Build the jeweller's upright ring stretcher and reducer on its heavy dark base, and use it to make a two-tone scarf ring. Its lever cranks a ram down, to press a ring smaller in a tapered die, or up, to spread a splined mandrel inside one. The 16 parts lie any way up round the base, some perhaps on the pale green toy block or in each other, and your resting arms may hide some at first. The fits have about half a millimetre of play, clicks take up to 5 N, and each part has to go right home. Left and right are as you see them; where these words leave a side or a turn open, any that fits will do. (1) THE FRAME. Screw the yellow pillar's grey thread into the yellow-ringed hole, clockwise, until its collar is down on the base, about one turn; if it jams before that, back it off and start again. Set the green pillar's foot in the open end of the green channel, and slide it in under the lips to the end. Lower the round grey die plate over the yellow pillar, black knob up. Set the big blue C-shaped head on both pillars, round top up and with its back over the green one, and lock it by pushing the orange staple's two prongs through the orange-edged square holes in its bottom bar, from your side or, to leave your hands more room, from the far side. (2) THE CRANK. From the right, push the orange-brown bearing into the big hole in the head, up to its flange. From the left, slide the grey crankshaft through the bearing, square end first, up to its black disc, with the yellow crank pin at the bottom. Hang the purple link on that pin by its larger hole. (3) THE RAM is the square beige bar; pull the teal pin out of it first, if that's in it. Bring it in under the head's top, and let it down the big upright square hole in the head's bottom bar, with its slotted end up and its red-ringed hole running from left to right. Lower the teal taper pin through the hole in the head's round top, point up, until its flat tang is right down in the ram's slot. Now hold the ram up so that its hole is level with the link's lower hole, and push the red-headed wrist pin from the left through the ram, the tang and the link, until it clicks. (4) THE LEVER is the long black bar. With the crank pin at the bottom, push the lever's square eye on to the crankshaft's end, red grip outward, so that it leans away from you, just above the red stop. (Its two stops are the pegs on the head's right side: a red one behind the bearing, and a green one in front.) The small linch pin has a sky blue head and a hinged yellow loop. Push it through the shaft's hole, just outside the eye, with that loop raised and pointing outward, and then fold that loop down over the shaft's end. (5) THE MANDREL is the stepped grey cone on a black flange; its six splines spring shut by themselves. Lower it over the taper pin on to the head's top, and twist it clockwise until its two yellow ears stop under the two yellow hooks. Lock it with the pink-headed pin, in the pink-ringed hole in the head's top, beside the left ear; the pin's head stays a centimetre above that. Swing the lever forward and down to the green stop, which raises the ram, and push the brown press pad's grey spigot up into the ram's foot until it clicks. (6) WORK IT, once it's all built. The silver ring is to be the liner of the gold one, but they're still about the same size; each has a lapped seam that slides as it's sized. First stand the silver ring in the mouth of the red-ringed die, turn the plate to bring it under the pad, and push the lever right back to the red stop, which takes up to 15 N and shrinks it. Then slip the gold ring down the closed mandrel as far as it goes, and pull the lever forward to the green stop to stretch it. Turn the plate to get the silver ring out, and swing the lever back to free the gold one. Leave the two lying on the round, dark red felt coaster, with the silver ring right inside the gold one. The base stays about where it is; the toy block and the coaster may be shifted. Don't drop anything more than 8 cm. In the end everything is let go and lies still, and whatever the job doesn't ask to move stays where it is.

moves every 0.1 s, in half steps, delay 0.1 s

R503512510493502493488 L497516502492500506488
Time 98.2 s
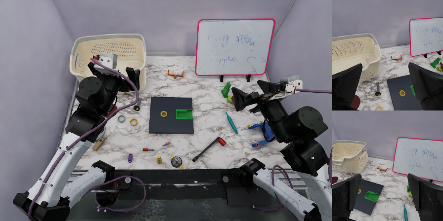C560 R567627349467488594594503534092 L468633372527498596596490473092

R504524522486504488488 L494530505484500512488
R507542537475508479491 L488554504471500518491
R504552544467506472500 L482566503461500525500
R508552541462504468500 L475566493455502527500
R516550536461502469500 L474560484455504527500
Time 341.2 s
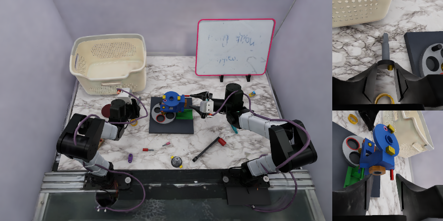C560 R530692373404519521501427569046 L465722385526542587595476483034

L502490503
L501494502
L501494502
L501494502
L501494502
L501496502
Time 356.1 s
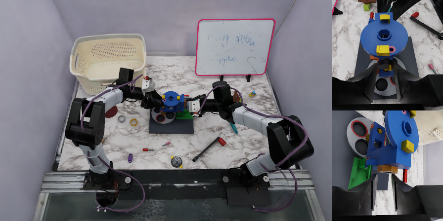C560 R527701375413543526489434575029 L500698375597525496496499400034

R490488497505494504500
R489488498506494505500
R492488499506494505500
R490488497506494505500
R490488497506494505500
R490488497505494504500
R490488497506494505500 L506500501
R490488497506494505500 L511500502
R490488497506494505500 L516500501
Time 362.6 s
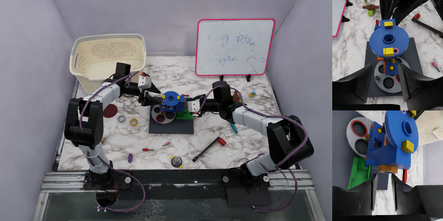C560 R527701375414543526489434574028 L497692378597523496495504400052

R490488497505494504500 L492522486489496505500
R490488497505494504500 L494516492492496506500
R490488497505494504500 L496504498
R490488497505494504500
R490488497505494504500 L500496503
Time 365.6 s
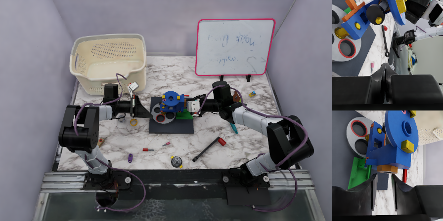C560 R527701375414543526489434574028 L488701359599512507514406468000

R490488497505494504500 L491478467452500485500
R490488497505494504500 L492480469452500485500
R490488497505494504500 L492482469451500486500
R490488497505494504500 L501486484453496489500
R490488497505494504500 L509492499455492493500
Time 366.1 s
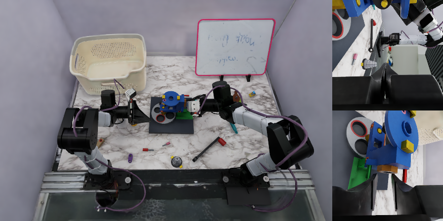C560 R527701375414543526489434574028 L486700354599509508509400502000

R490488497505494504500 L518498522473486497500
R490488497505494504500 L526508543488480501500
R490488497505494504500 L532516561500476503500
R490488497505494504500 L535518566508474504500
R490488497505494504500 L529514561511476502500
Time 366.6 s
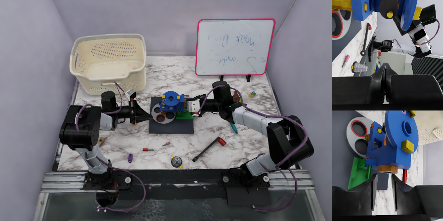C560 R527701375414543526489434574028 L489700360598510517507401516000

R490488497505494504500 L522506555513478501500
R490488497505494504500 L519500550514482500500
R490488497505494504500 L519498548516484498500
R490488497505494504500 L520496545516484498500
R490488497505494504500 L521496546519484499500
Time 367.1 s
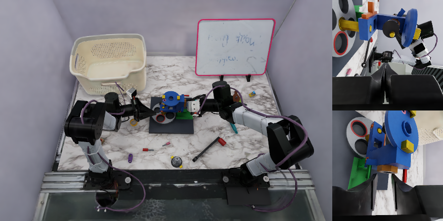C560 R527701375414543526489434574028 L492702366595510528506401515000

R490488497505494504500 L519492548519484499500
R490488497505494504500 L521492549519486499500
R490488497505494504500 L519490548519486496500
R490488497505494504500 L519488548518486494500
R490488497505494504500 L519486543520486493500
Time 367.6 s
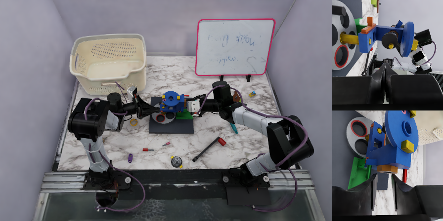C560 R527701375414543526489434574028 L494702371593509536505401512000

R490488497505494504500 L519482543520486493500
R490488497505494504500 L518478542520486493500
R490488497505494504500 L518478539520488493500
R490488497505494504500 L516482536518490494500
R490488497505494504500 L516484536518490494500
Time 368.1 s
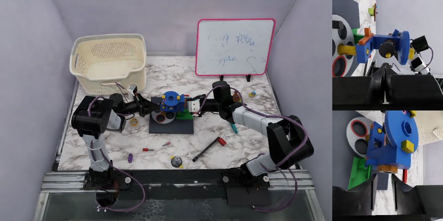C560 R527701375414543526489434574028 L496701374591505541501400509000

R490488497505494504500 L516484536518490494500
R490488497505494504500 L515484531518490494500
R490488497505494504500 L513486525516492496500
R490488497505494504500 L511486522515494497500
R490488497505494504500 L510488517515496497500
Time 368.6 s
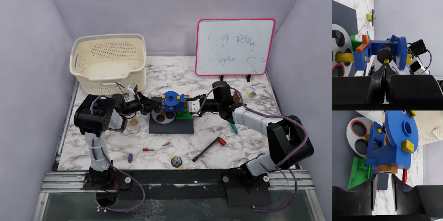C560 R527701375414543526489434574028 L497700377589503545500400506000

R490488497505494504500 L509490516513498498500
R490488497505494504500 L510490515513498498500
R490488497505494504500 L509490513510498497500
R490488497505494504500 L506492508509498499500
R490488497505494504500 L501494504
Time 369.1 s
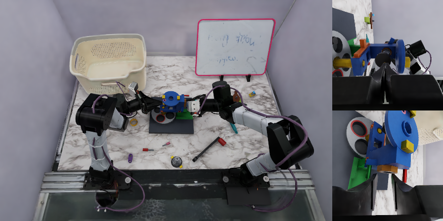C560 R527701375414543526489434574028 L498699379589500546498400502000

R490488497505494504500
R490488497505494504500
R490488497505494504500
R490488497505494504500
R490488497505494504500
R490488497505494504500 L510502500
R490488497505494504500 L520502500
R490488497505494504500 L529502499
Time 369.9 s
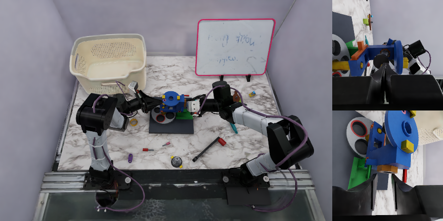C560 R527701375414543526489434574028 L499698379589498547498400500000

R490488497505494504500 L533504498
R490488497505494504500 L533508498
R490488497505494504500 L536510496
R490488497505494504500 L538512495
R490488497505494504500 L535512497495502503500
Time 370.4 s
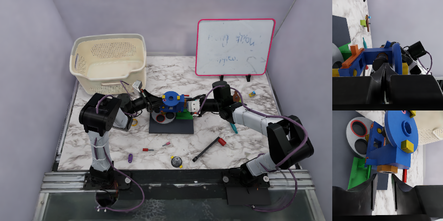C560 R527701375414543526489434574028 L505697379589497546497400498000

R490488497505494504500 L530512501
R490488497505494504500 L527512503
R490488497505494504500 L521514502
R490488497505494504500 L518516502
R490488497505494504500 L518514502
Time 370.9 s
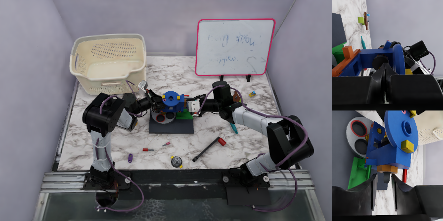C560 R527701375414543526489434574028 L510697379589497546497400499000

R490488497505494504500 L520512503
R490488497505494504500 L517512503
R490488497505494504500 L511508502
R490488497505494504500 L507508503
R490488497505494504500 L507508503
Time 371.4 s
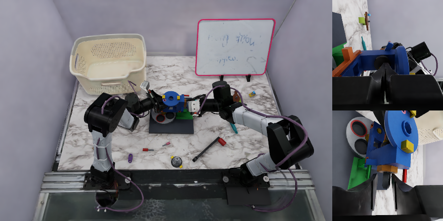C560 R527701375414543526489434574028 L512698379589498546498400500000

R490488497505494504500 L507508503
R490488497505494504500 L507508503
R490488497505494504500 L506508501
R490488497505494504500 L506508501
R490488497505494504500 L506508498
R490488497505494504500 L505506497
R490488497505494504500 L506504495
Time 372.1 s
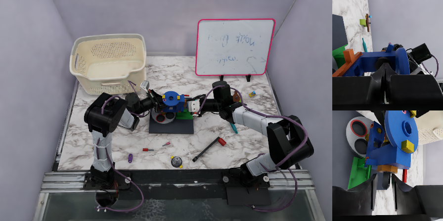C560 R527702376414543526489434574028 L512698380588499547498400500000

R490488497505494504500 L505504494
R490488497505494504500 L505504494
R490488497506494505500 L505504494
R502494499502498503500 L483502497
R514502502500500500500 L460502499500502500500
R523502501 L444502501
R530502501 L434500501500500500500
R532502499 L437500498
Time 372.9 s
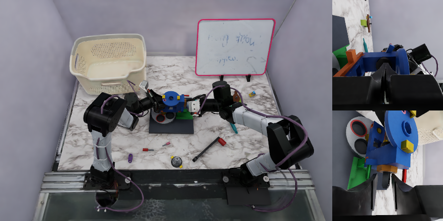C560 R527701376413542525489433574028 L508699382588499548499400500000

R542504500 L455500488
R549508499495506496500 L472500478
R552510500494508495500 L478500476
R554516496491510494500 L478498479
R556526496489512491500 L479498481
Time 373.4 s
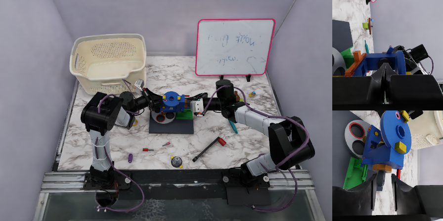C560 R528698376410538523488430570028 L506699382587499548499400500000

R560530498487512489500 L479498481
R564532496487514489500 L481494484
R562532497487514489500 L489486491
R556532496487516489500 L495480496506502498500
R551536495485516489500 L499482498506502498500
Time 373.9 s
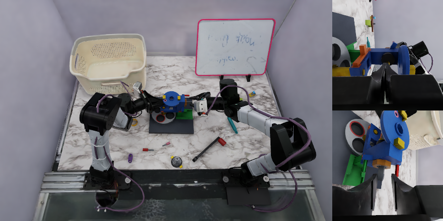C560 R531697376410537522488429569028 L503700380588500548499400502000

R548536495485516489500 L500490500
R548538498485516489500
R548536498485516489500 L500504503
R546538496485516489500 L500504503
R541536495485516489500 L500504503
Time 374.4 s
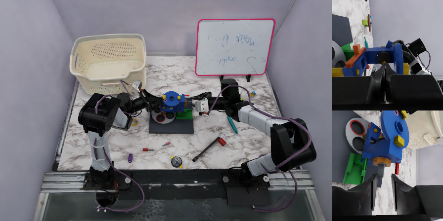C560 R533697376410537523489429570028 L503698380588499547499400499000

R527536490487512489500 L500504503
R517538486486508491500 L500504503
R509536486487504492500 L500504503
R504522492492502496500 L500504503
R500510497 L500504503
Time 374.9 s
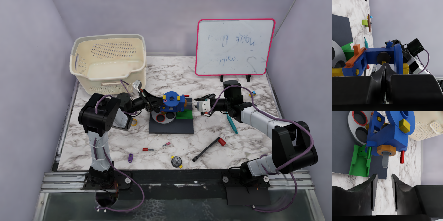C560 R537701375414543526489433574028 L503698380588499547499400499000

R499504498 L500504503
L501504502
L501504502
L501504502
R500504503492504506500 L501504502
R502510503485508510500
R503516505473516517500
R507518507466520524500
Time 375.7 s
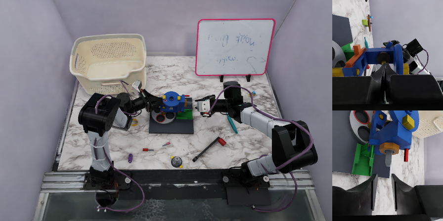C560 R538703375414543527493437578028 L503698380588499547499400499000

R506514508459524529500
R503510508460524534500
R500504503458522535500
R498502501458522538500
R500498500458520538500
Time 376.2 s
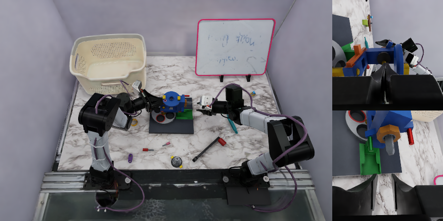C560 R541709376413539531514459590028 L503699380588499547499400500000

R499496498458520538500
R499494496458518538500
R498492494458518538500
R500492493456516539500
R499492491456516539500
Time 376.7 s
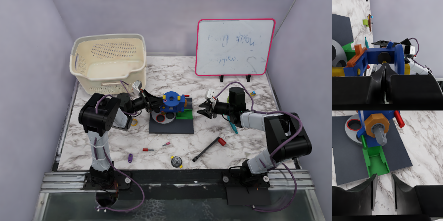C560 R542712374412532535533488594028 L503699380588499547499400500000

R500490490456514539500
R499488488459514539500
R501484487459512539500
R500482486459512539500
R501478484459510539500
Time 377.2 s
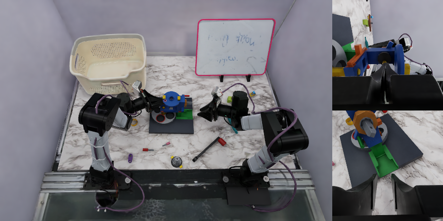C560 R544714372411525538544522587028 L503699380588499547499400500000

R501478484458510538500
R502476482458508538500
R502474482458506538500
R497468485459502539500
R495462489459498539500
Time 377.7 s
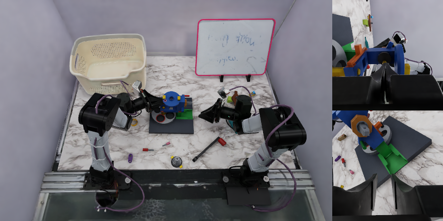C560 R545713369410518540543554572028 L503699380588499547499400500000

R479444508468484538500
R465428523478472538500
R448414545495458531500
R442406559510452525500
R451424535514460517500
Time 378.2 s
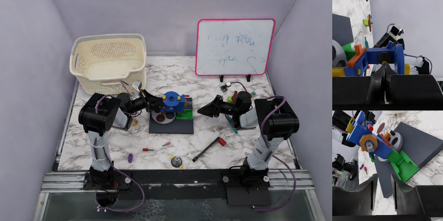C560 R540705375404506527523572566028 L503699380588499547499400500000

R471450511510472510500
R490478493503484505500
R494486495502490503500
R494488499504492502500
R494488502506494501500
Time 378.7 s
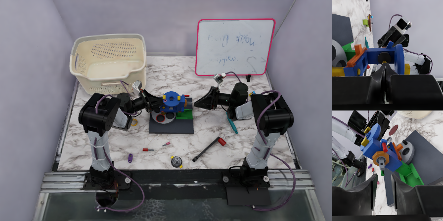C560 R537700375402501517513571569028 L503699380588499547499400500000

R495488503506496501500
R496490505506498501500
R497494502
hold
hold
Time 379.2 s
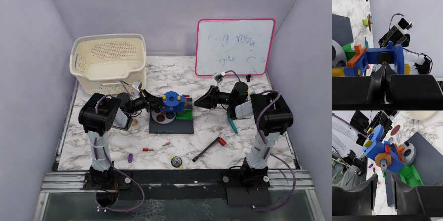C560 R536699376401500515511569571028 L503699380588499547499400500000

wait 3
R492500503
R485500503
R486500505
R486502505
R487502507498504501500
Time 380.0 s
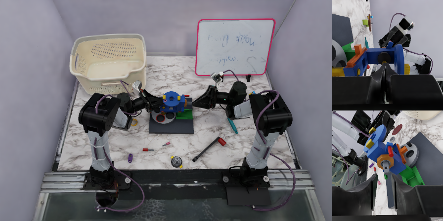C560 R534698375401500513509569572028 L503699380588499547499400500000

R487502509
R484502509
R484500512501506502500
R485498510501506502500
R491500511501506502500
